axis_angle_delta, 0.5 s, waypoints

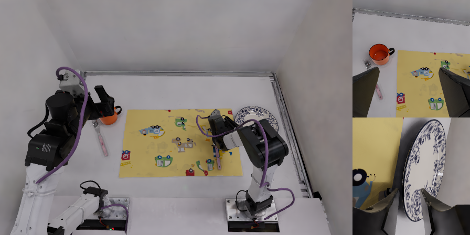R 368 -298 32, 70 -52 -49, 22 -50 84, 32. L 277 263 395, 95 -6 -32, 0 -99 17, 91. Camera -136 -9 965, 52 2 -85, 1 -100 -1

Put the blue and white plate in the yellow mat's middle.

right position: 0.2 -0.4 0.0; rotation: 0.68 0.04 -0.73 0.7; gripper: 3.2
left position: 0.0 0.0 0.0
